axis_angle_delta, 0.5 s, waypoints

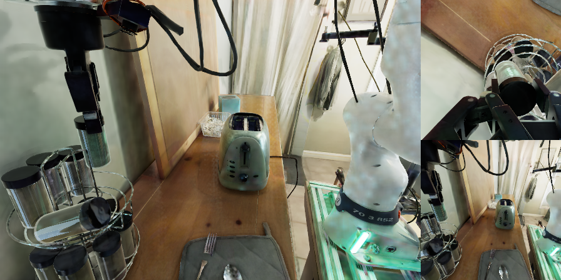R 545 265 297, 4 1 -100, -68 73 -2, 43. Camera 247 516 416, 29 -85 -43, -95 -32 -2

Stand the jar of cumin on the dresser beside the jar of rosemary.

position: -6.7 -16.4 4.6; rotation: -0.02 0.03 -1.00 19.5; gripper: 0.3
